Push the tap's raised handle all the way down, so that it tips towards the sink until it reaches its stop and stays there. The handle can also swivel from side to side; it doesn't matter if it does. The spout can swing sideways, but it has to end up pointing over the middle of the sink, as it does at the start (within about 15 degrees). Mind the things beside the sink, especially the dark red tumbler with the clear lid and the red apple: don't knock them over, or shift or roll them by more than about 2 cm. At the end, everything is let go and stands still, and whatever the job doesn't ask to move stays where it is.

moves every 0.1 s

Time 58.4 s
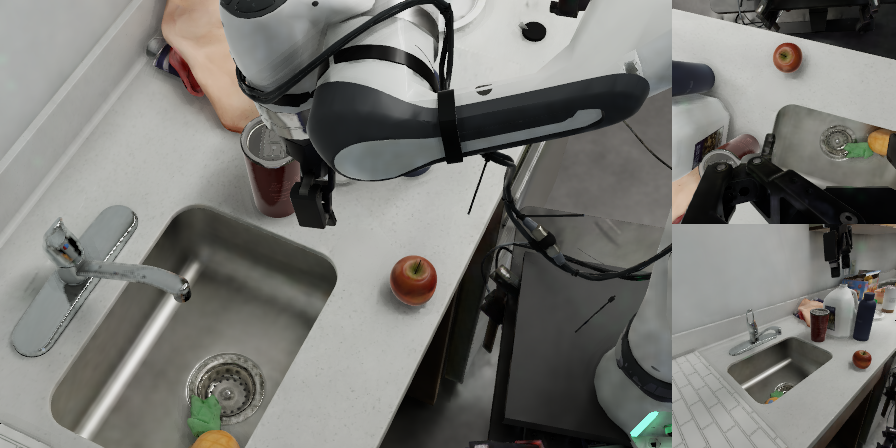C557 R502731413517598511480515403088e609656392

R487504502500501503460
R474508503501502505460
R462512505501503508460
R454514506501504509460
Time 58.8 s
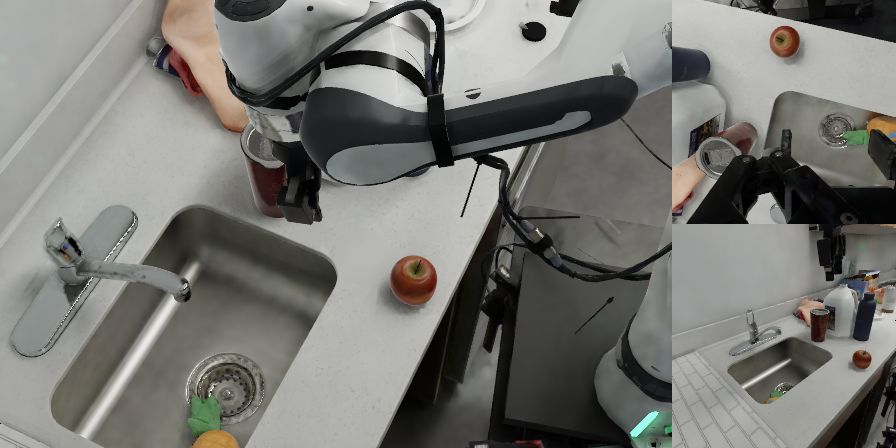C557 R496734414512599512479514403061e607656392

R450514507501505509460
R460509507501504507460
R458508507501504507460
R455507508501505508465
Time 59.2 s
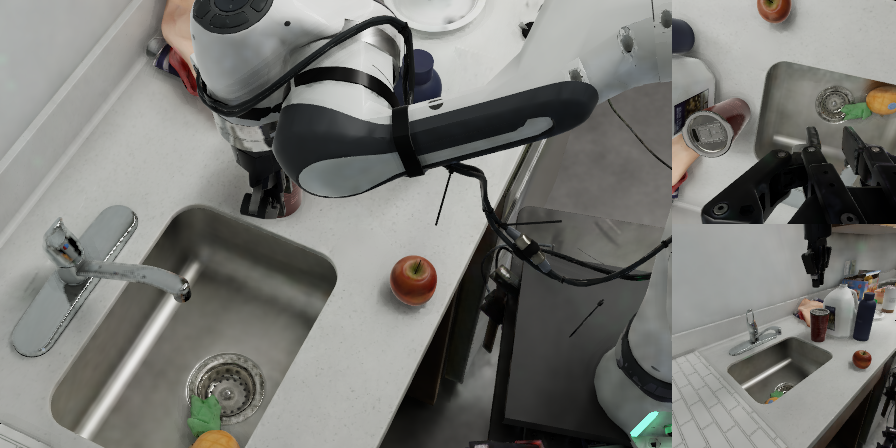C557 R484738415504599511475512404021e600657393

R450508510502505509475
R459506509501504507484
R458507510502504507495
R454508511502505508500
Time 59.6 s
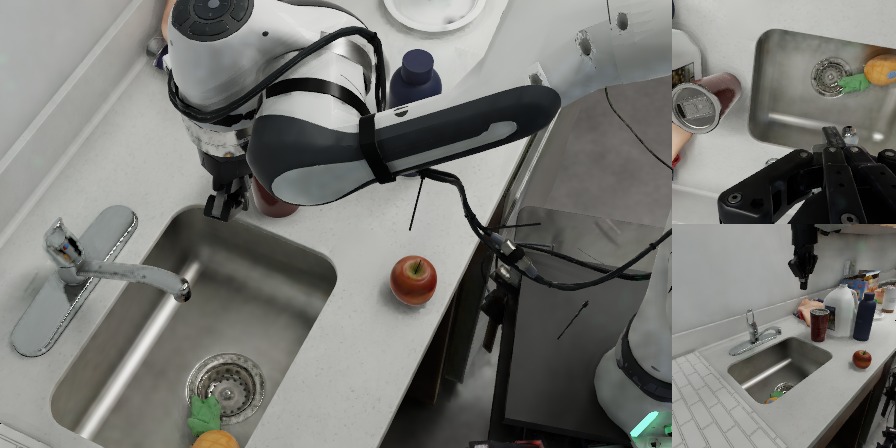C557 R473742416496599512471510405000e594657395

R449508512502505510500
R458507511502504508500
R457508511502504508500
R455508511502505508500
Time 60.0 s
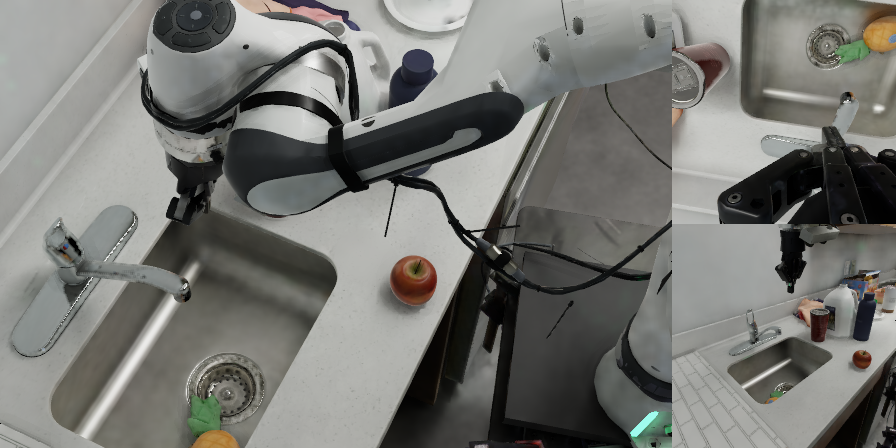C557 R461745417488599512468508406000e587659396

R450508511502505509500
R458506510502504507500
R456508511502504507500
R453508511502504508500
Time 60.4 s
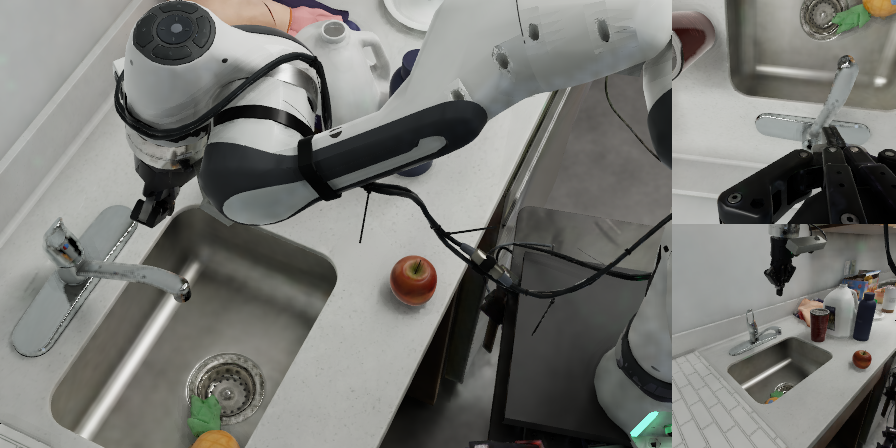C557 R450748419481597514464506407000e580661398

R448509511502505510500
R457507510502504508500
R456508510502504508500
R455507510502504508500
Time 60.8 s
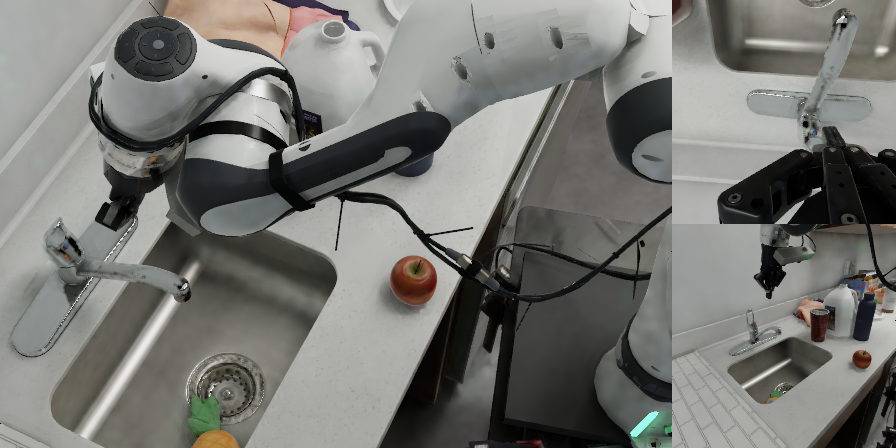C557 R439752420473595515461504408000e572664399

R455507510502504508500
R458506509502504507500
R467504508501503506500
R471503507501503505500
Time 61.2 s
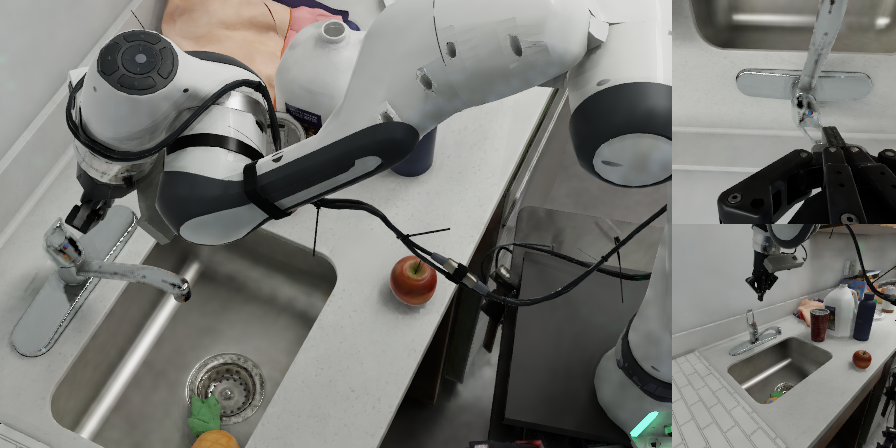C557 R429755421468593516459502409000e566667400

R475501506502503505500
R477500506502503504500
R479499505502502504500
R481499505501502504500
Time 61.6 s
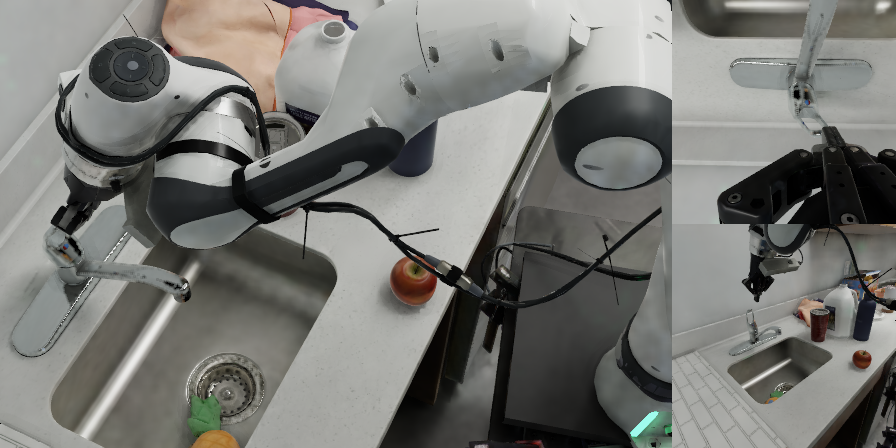C557 R425756422465592517458500409000e563669401

R482499505501502503500
R482499505502502503500
R482499505502502503500
R485499504502502503500
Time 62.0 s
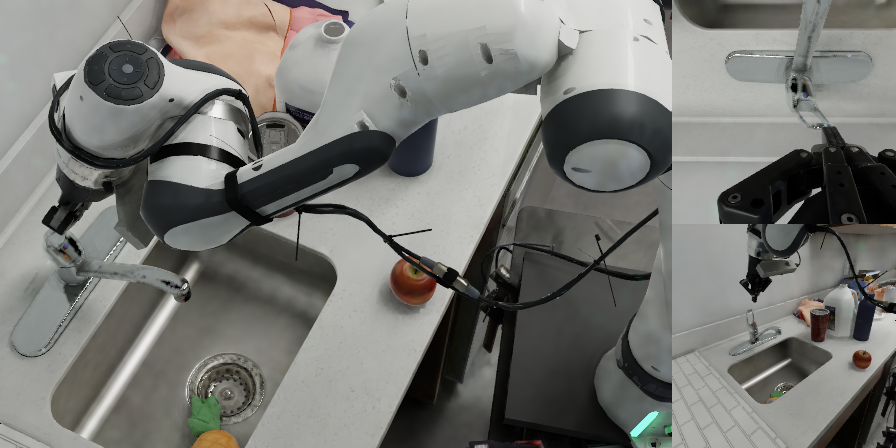C557 R422757422464592517457500410000e561670401

R488498504501502502500
R490497504
R492496504
R492496504
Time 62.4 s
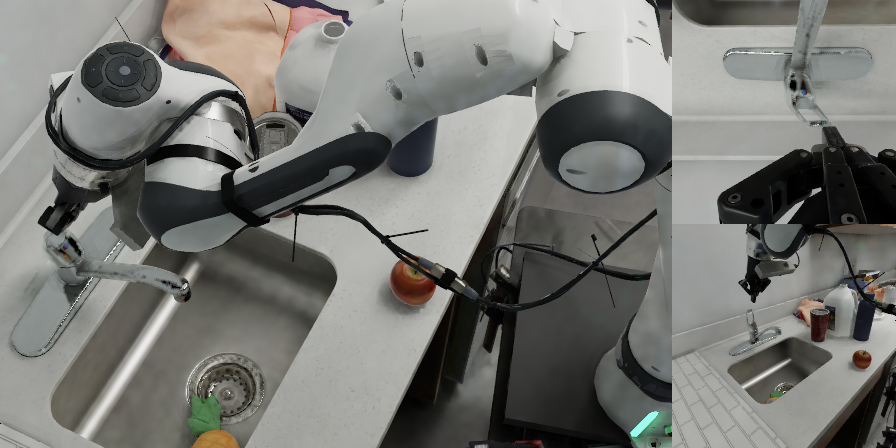C557 R421757423463591517457500410000e560671401

R493497503
R494498503
R496499502
R498500501
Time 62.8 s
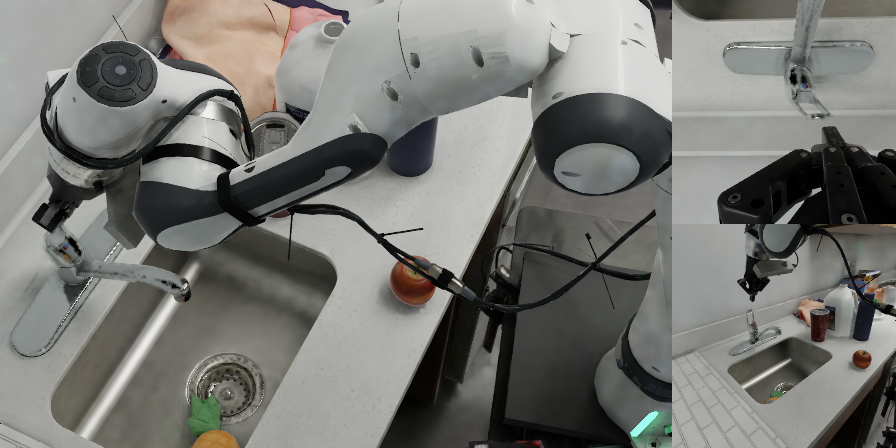C557 R419756423462591518456500410000e559671401

hold
hold
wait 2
R491505504
R481511509
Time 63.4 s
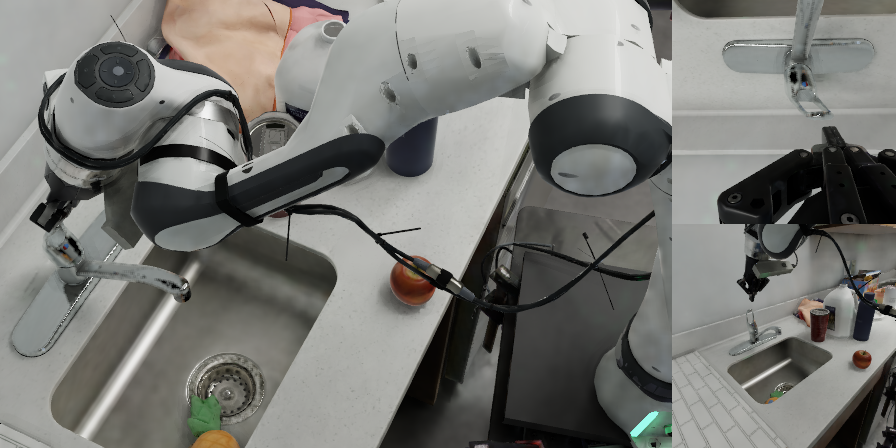C557 R418756424462591519455500411000e558672402

R471517513
R465521516
R468528515
R474533512
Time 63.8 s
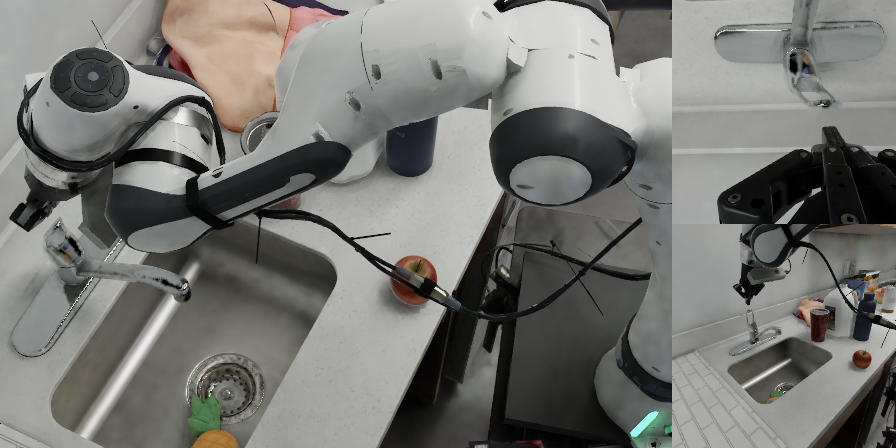C557 R411763427462591519454500411000e551678403

R488530505
R500523500
R512514493
R522508489
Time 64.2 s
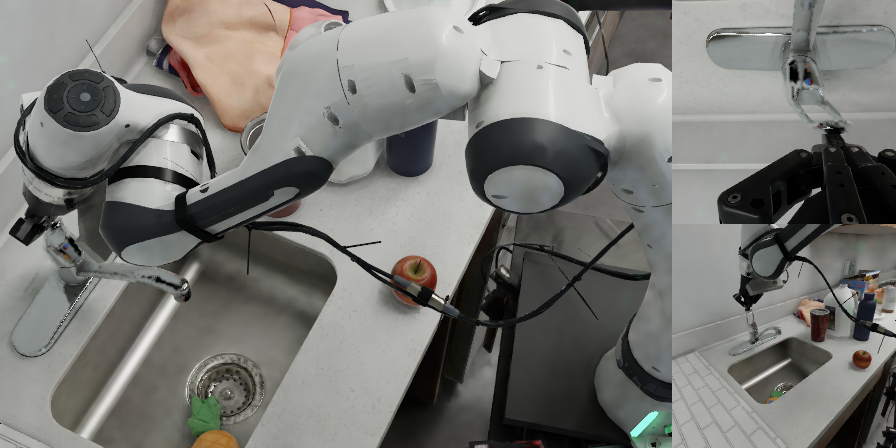C557 R409771428463591519455500411000e547682404

R531509485
R538511483
R537509484
R536510485
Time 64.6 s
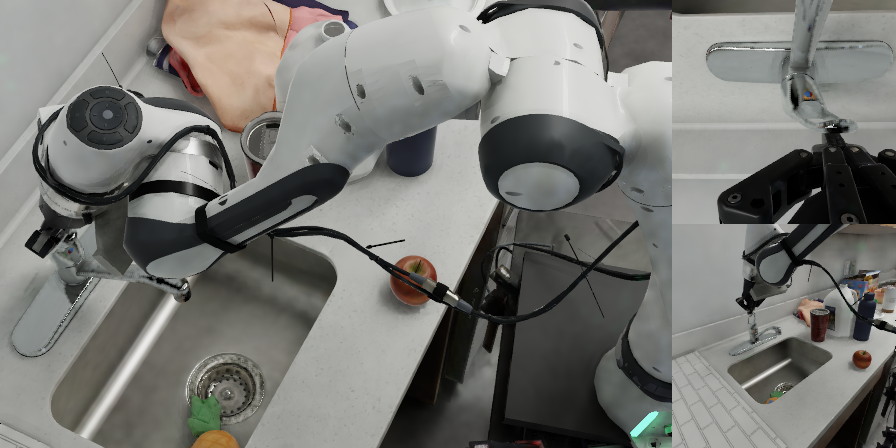C557 R413773425462590519455500411000e550679403

R533510486
R530510488
R528510489
R525508490
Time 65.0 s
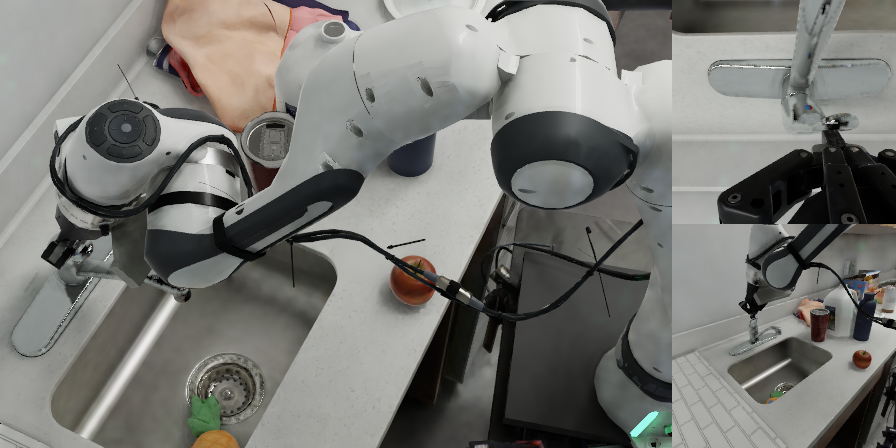C557 R417776423462591519455500410000e552677402

R523508491
R522508492
R522508492
R521508493
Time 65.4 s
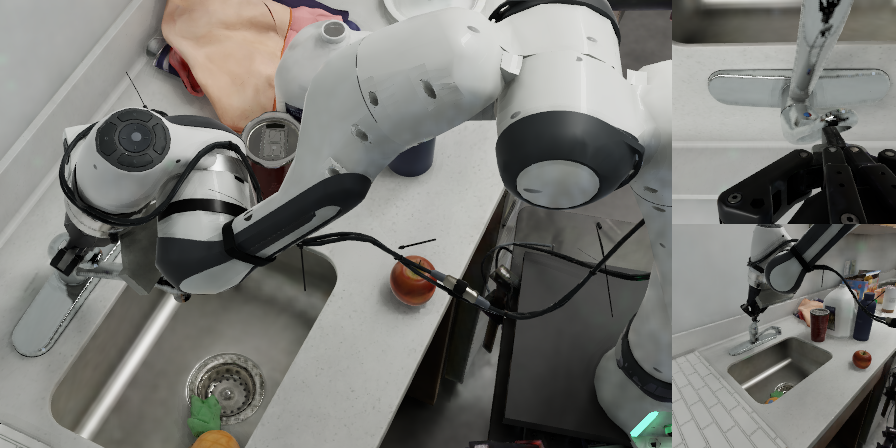C557 R420778422462591519455500410000e553676401

R519506494
R517503495
R515502496
R515501496
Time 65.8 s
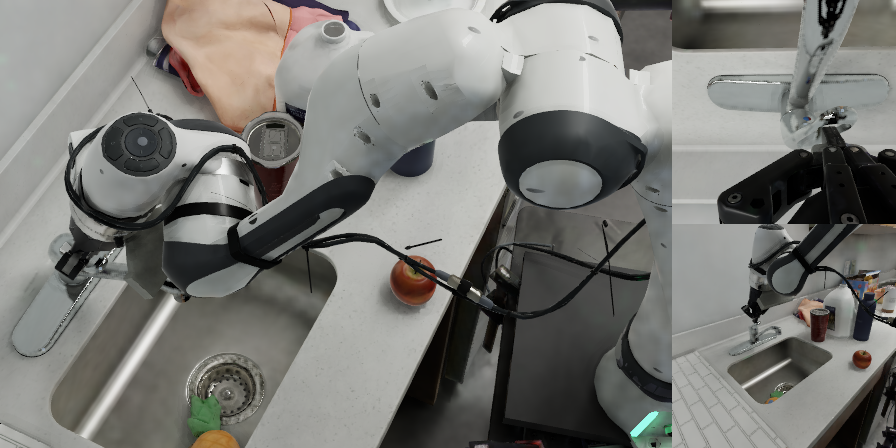C557 R421779421462591519456500410000e553676401

R514501497
R512501498
R509501500
R506503500
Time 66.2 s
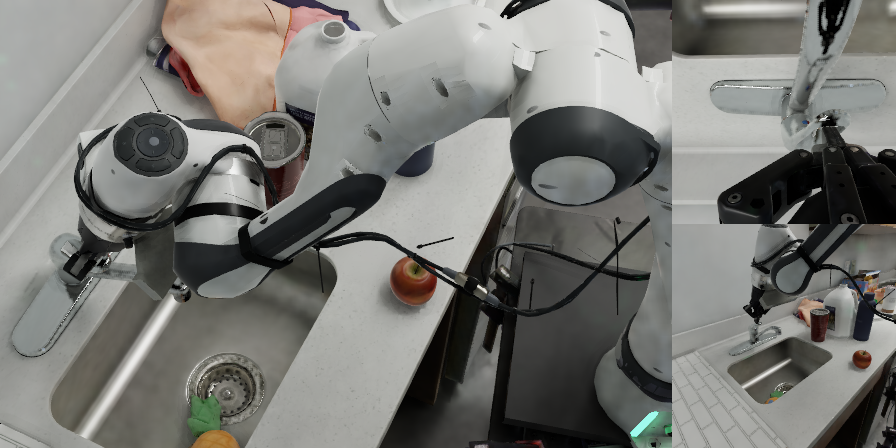C557 R423778420462590519456500410000e555674401

R504504501
R502505500
R501505500
R501505500
R501505500
R501505500
R501505500
R501505500
R501505500
R501505500
R499493501
R496481502
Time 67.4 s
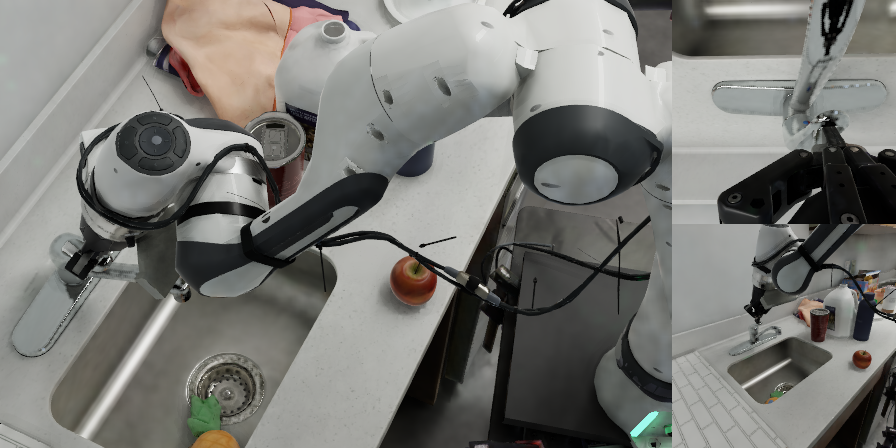C557 R424778421462590519456500410000e556673401

R500462500500500499540
R504444497500499499540
R513430491500499500540
R521423484499498501540
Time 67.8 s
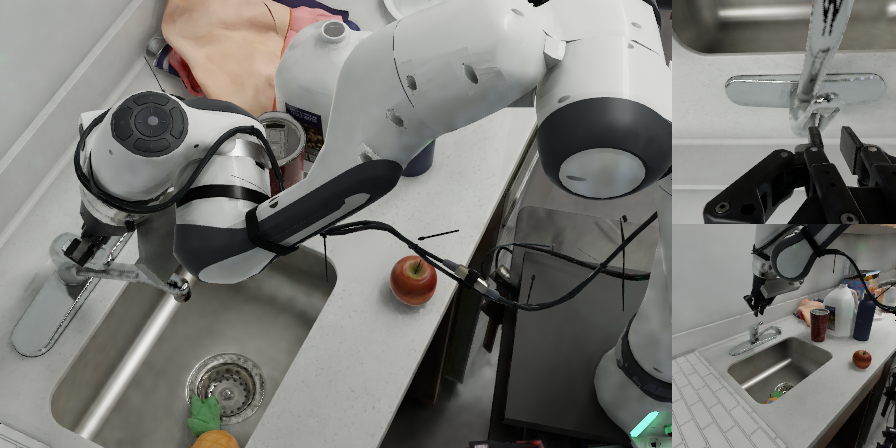C557 R427767421464591520454501411028e562670400

R526432481499497501540
R528445480499497501540
R519464486499497501540
R509478490499497501538
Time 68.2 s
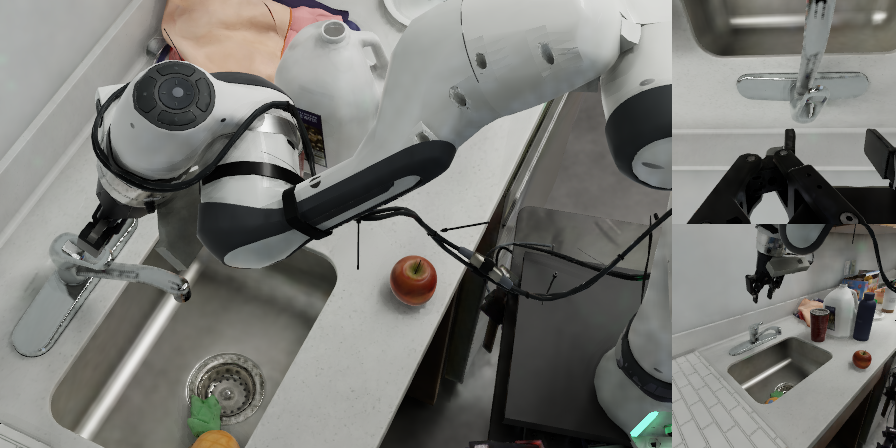C557 R435754417464591520454502411065e573663398

R500486494499497501529
R495489496499497501519
R492489496499497502510
R491487496499497502500
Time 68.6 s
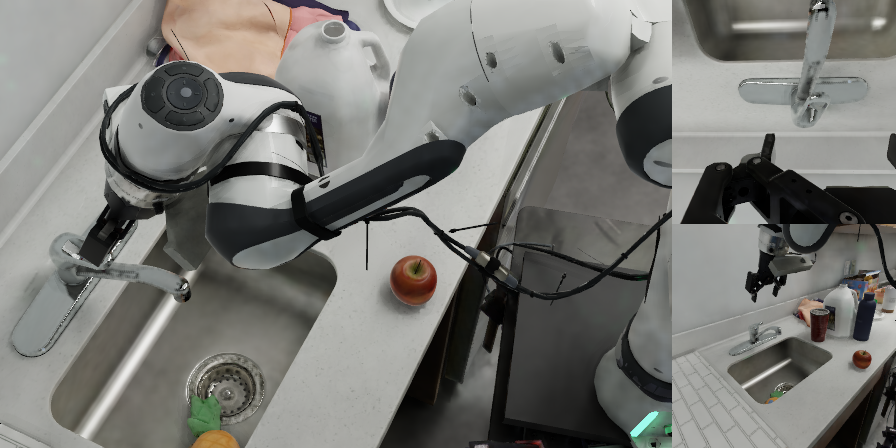C557 R437754416464591520454502411089e574663397

R491487497499498502500
R491488499
R493492500
R495497502
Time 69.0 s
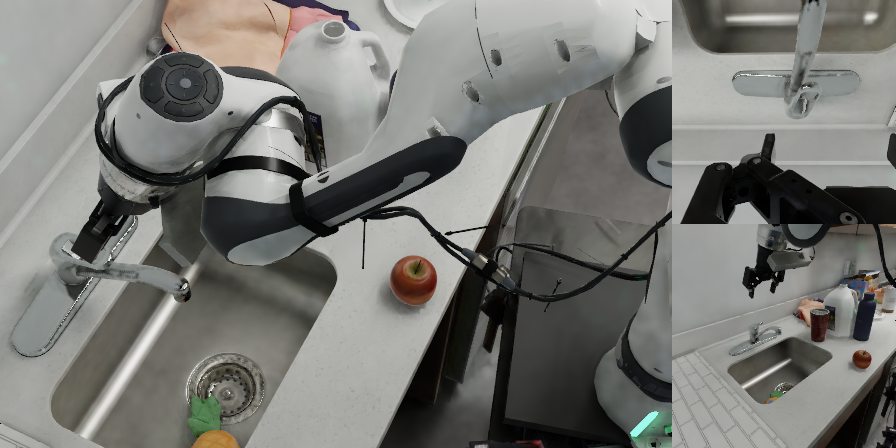C557 R435750415462591519456500410089e575662397

R498501502
R499503502
R499503501
R499503500
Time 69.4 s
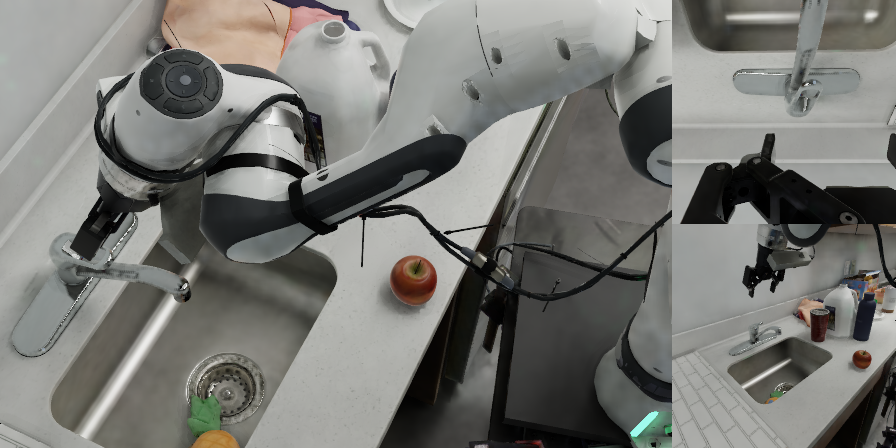C557 R435750415462591519456500410089e575662397

R499503500
R498502500
R498502500
hold
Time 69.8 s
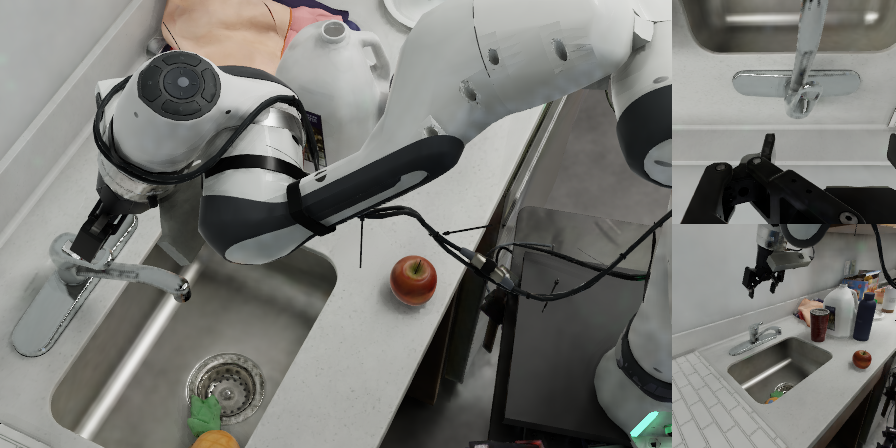C557 R435751415462591519456500410089e574663397

hold
hold
hold
hold
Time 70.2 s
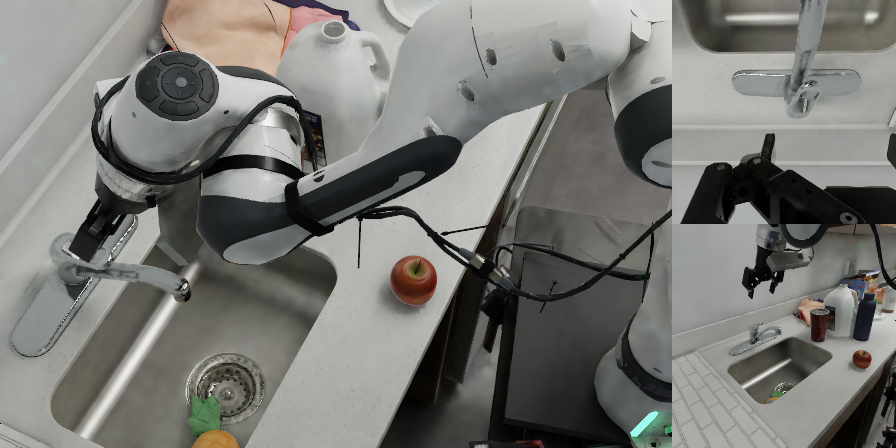C557 R435751415462591519456500410089e574663397

hold
hold
hold
hold
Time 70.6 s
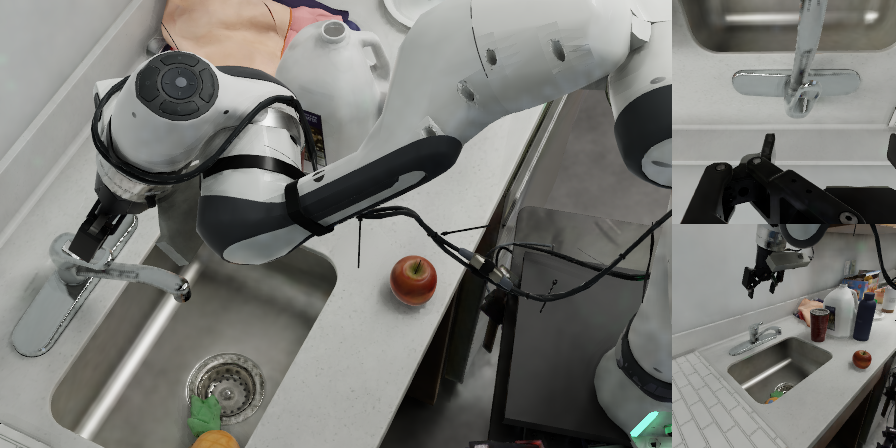C557 R435751415462591519456500410089e574663397

hold
hold
hold
hold
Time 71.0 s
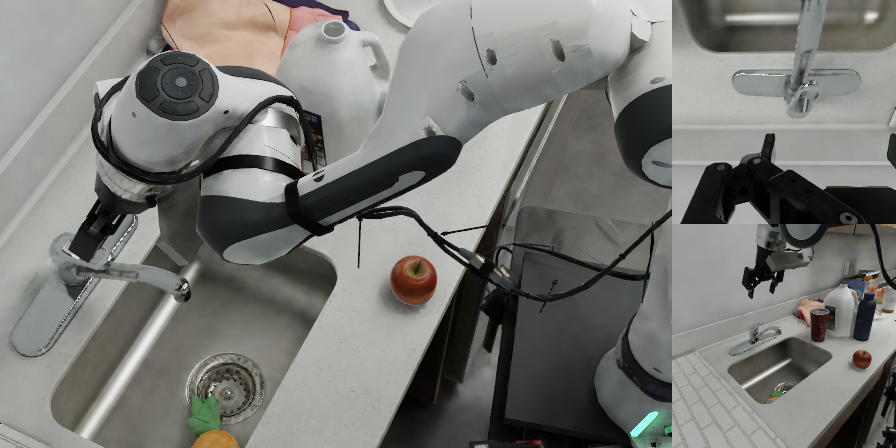C557 R435751415462591519456500410089e574663397

hold
hold
hold
hold
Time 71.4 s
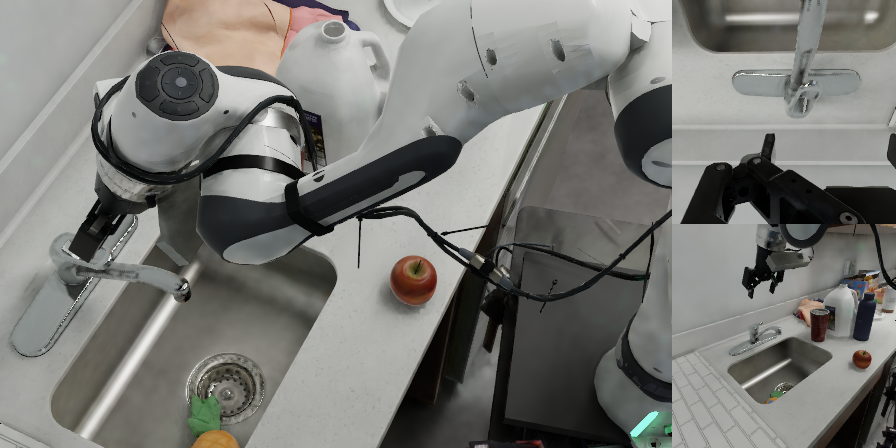C557 R435751415462591519456500410089e574663397

done
